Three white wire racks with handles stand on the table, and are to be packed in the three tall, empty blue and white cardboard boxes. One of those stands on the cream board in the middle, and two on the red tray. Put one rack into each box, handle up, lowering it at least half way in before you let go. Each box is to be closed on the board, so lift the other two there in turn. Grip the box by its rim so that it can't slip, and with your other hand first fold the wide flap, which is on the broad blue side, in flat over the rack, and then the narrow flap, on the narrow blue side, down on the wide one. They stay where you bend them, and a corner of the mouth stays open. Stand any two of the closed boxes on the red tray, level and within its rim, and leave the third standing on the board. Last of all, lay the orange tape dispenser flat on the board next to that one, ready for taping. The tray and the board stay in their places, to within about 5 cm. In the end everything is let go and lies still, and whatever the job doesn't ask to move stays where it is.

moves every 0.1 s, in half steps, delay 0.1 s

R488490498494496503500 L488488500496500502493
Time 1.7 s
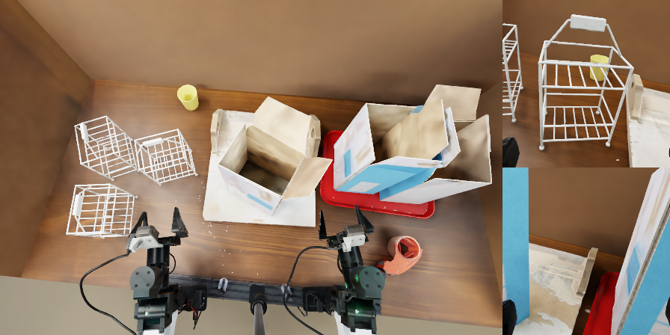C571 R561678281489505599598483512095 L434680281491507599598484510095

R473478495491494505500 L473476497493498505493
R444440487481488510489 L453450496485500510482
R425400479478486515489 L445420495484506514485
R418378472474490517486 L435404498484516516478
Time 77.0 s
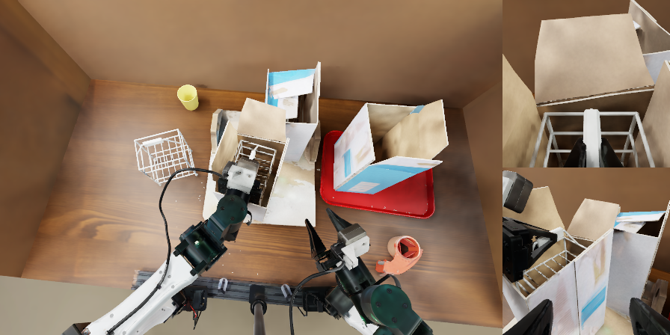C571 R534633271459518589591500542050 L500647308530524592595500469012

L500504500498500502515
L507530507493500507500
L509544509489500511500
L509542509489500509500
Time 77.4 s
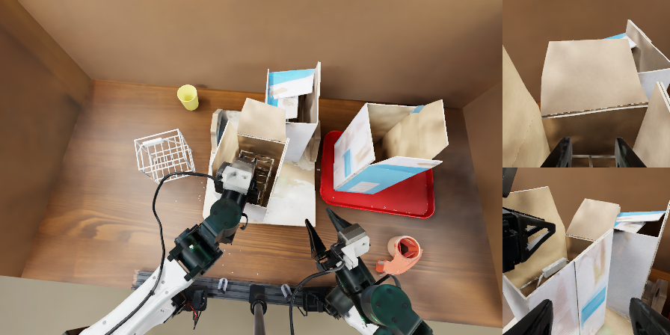C571 R534633271459518589591500542050 L499642307531519593595497469029

L504518498493500509500
L498486486
R493502509492506499500 L494452465498506502500
R486504520484514500500 L489426445500510500500
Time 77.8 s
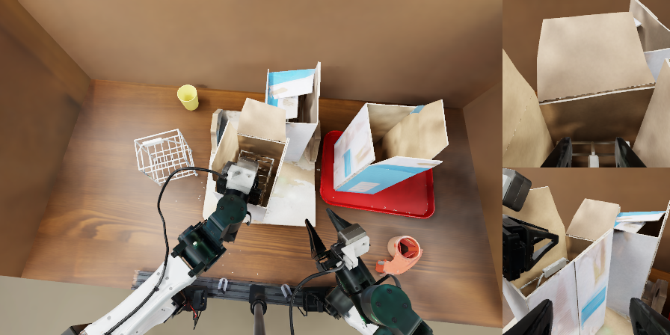C571 R534633270458519589591500542050 L498647306529529591595502469029

R470510538468532498500 L477418410496526500490
R462522553455550498500 L469424385490542503490
R457520558457566497500 L456440387487550508486
R461516555464578500500 L447450398487554508491
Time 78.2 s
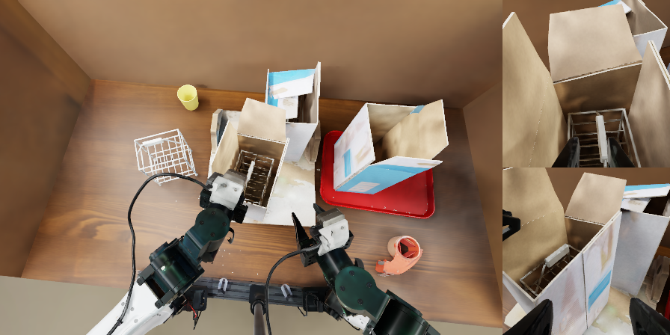C571 R525637276473544586595500530050 L490638291538539584591504458015

R460508549474584505500 L436466437487548510491
R453504546485588510500 L437478462487546512495
R455508542496582513500 L442488501490548513493
R453514542502574516500 L445496529490552513500
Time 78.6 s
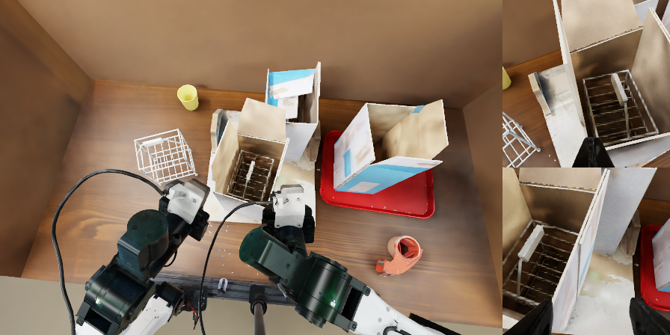C571 R517642281507562578600492498050 L473635286542550576586504450001

R473530544504554518500 L469500556493556509500
R487544544506536517500 L491510574495560507500
R507552541503520512500 L525510586500564500500
R519570542496512500500 L544506593503562496500
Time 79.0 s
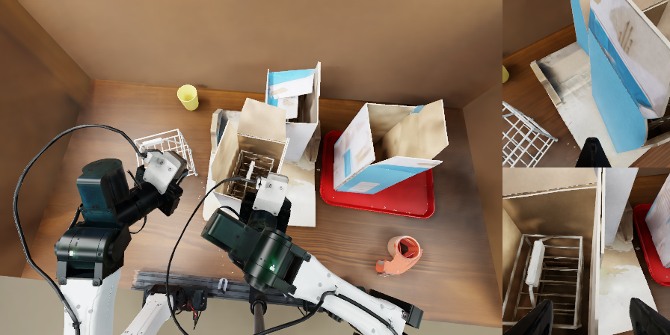C571 R511647289521564574596502472050 L462639301552561559575502433000

R522564528491504495500 L560500579505558493500
R520546516491500493500 L564502564503550492500
R517526504495498495500 L559496537505538491500
R514514500 L553492518505530491500
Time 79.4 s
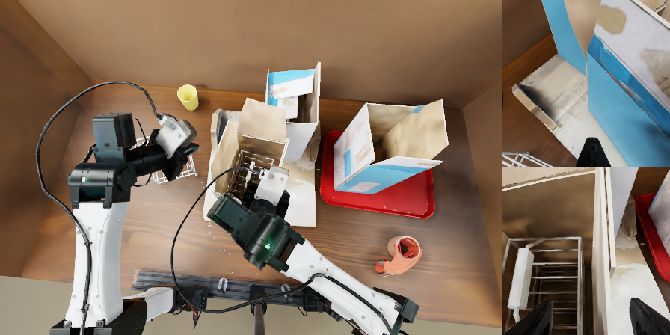C571 R512655293522566572595501469050 L468641316564561546559499419000

R514508498 L542490499505522493500
R514506498 L532490494503518494500
R514508498 L525494491501514496500
R514508498 L525496493501512496500
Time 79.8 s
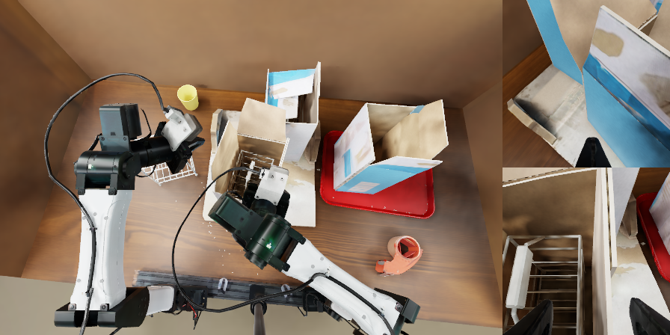C571 R512656293522566571595500470050 L470640316567560544555500417000

R510504501 L523500493501510496500
R506502501 L523500493500510496500
R504500501 L517500494500508496500
L512502497500506498500
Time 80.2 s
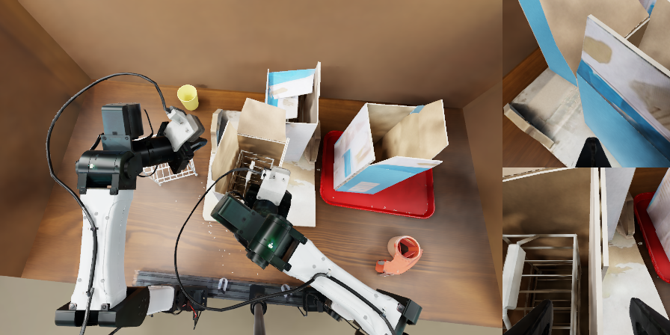C571 R513656293523566571595499470050 L472640316569559542553500415000

L506502497
hold
hold
hold
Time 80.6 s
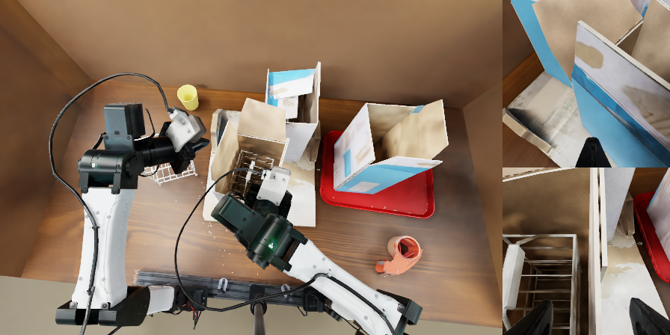C571 R514656293523566571595499470050 L473639315570558541551500414000

R502500502500500498460
R502500500500500498460
R502500500500500500471
R500500500500500500490
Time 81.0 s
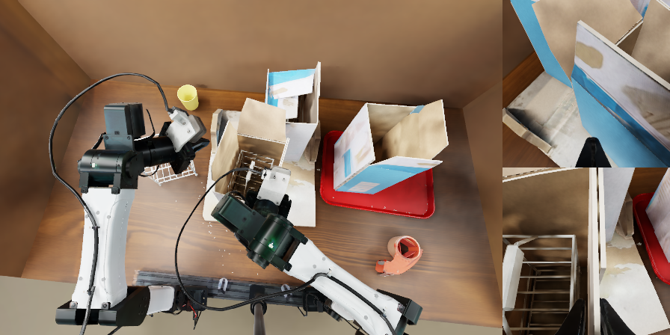C571 R514656293523566571595499470007 L473639315570558541551500414000

hold
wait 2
L514502498498502500500
L526500497498504502500
L549500492497508506500
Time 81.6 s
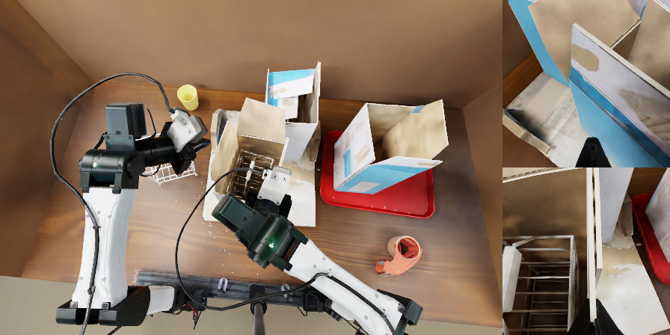C571 R514656293523566571595499470002 L475640315571558540549499413000

L562498492495508511500
L565502490494502517500
L559510489493496521500
L549528488491490525500
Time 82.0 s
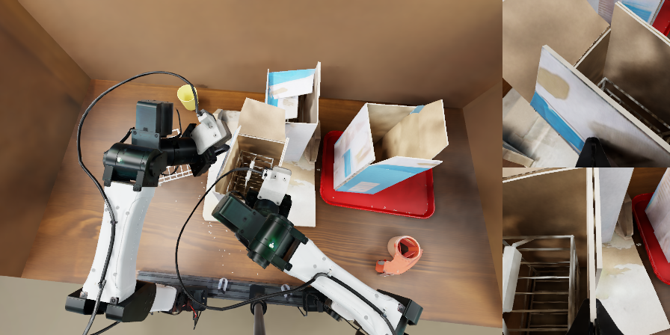C571 R514656293523566571595499470002 L489642311570564530541498409000

L541540491491488527500
L530556496491486527500
L520568500491486525500
L508578503493486521500
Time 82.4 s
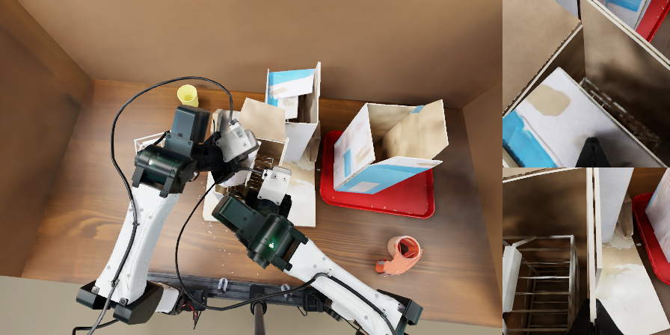C571 R514656293523566571595499470002 L498648307563573526541498409000

L502578504494488519500
L496558502496488515500
L494534501499490510500
L490520501501490508500
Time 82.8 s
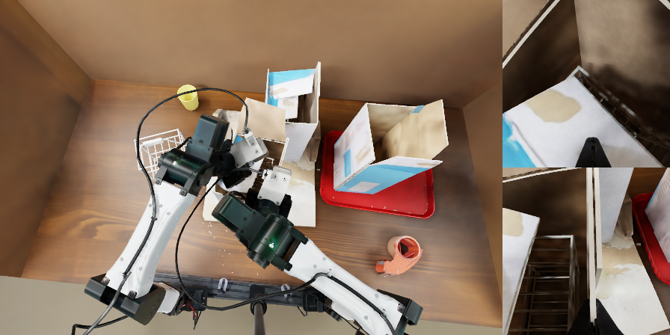C571 R514656293523566571595499470002 L500658308558577526542498409000

L488518500499492508500
L480504502499494504500
L474490505502494500500
L457458513507498489500
L446426519511502478500
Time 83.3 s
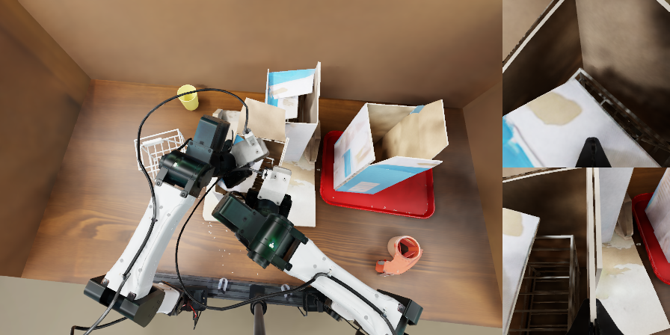C571 R514656293523566571595499470002 L500658307559577526542498409000

L441410530517502474500
L455404528522506469500
L458430537520508467500
L452452554522508463500
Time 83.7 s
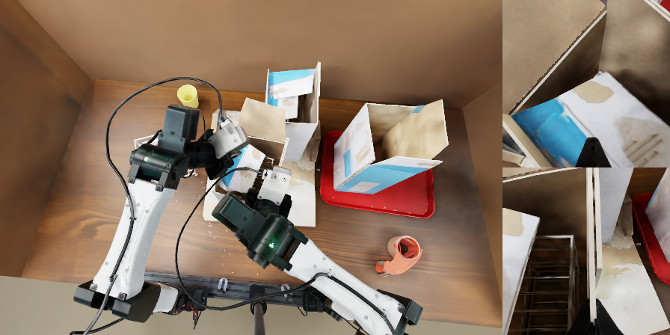C571 R514656293523566571595499470002 L491648312567568530543498410000

L445466575523506457500
L439482580521506455500
L450498567511508460500
L463506555506510465500
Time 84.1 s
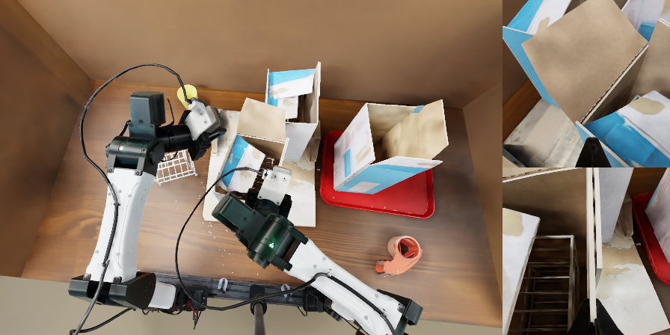C571 R514656293523566571595499470002 L482642326579548538542503409000

L495510559504510471500
L514514567503510477500
L528522579500508480500
L535516590502506482500
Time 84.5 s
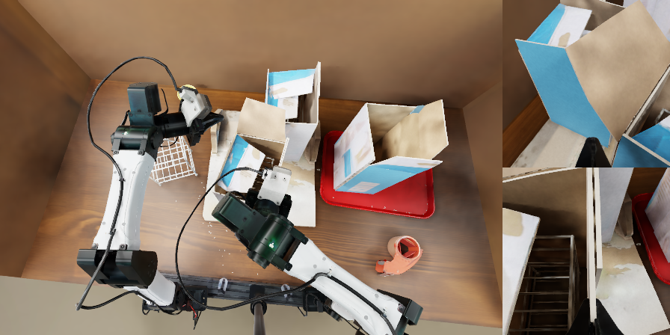C571 R514656293523566571595499470002 L481647338586536536538501407000

L538508576500506484500
L540502562500506486500
L542494533501502490500
L550488510501500492500
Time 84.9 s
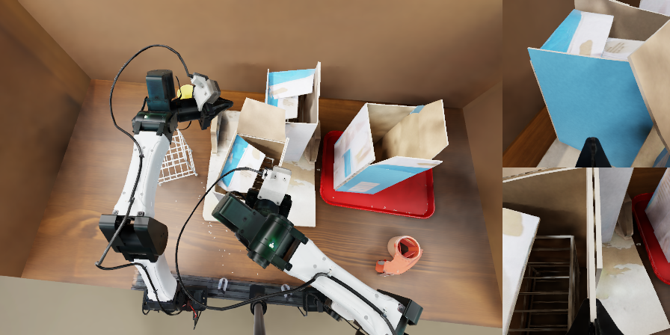C571 R514656293523566571595499470002 L487652351590529533535500406000

L561488490
L566500480494498497500
L548496480492494499500
L528478484498492500500
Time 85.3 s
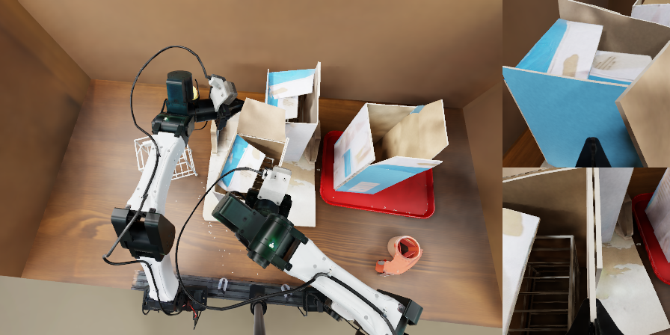C571 R514656293523566571595499470002 L500655350592527529530498405000

L501454478502490502500
L486438468506490501500
L477424446506490503500
L475420431506492503500
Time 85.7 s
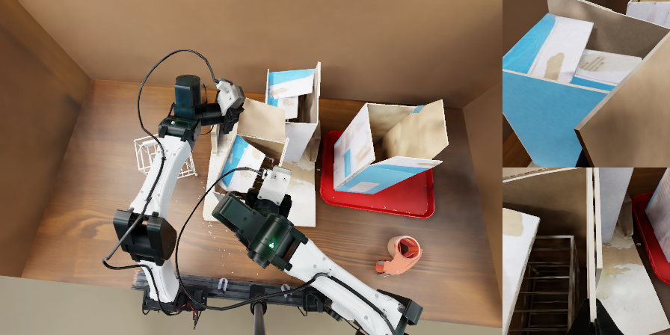C571 R514656293523566571595499470002 L501654347591529530532496405000

L475426414506496503500
L476436408507498505500
L478460408504496516500
L479480410501492526500
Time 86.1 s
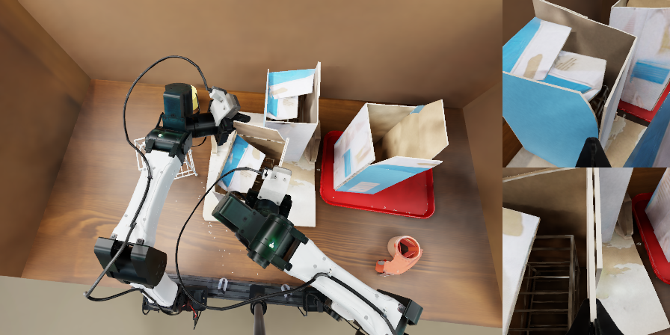C571 R514656293523566571595499470002 L497648333589534530535493406000

L486492423499494540500
L494498436496494551500
L497496456501496556500
L495496472507496558500
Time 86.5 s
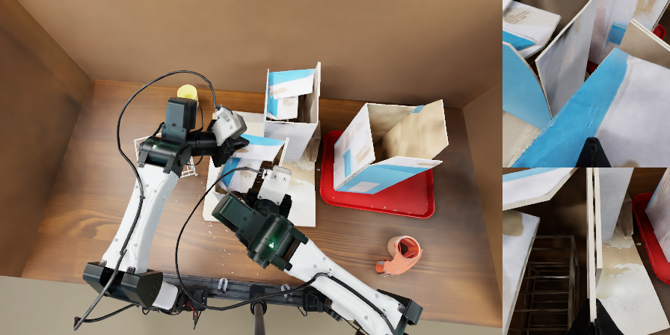C571 R514656293523566571595499470002 L498650318581554524535487407000

L496526482505492554500
L497556488500486550500
L493556493499484540500
L487548496498484531500
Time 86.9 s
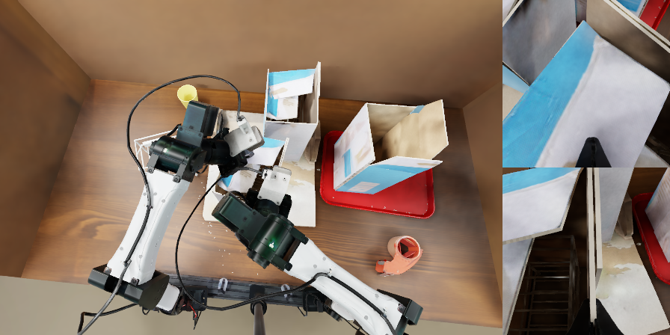C571 R514656293523566571595499470002 L501653312565572523536496407000

L482532500497486521500
L480520502498488514500
L474506499499488510500
L465494496501488508500
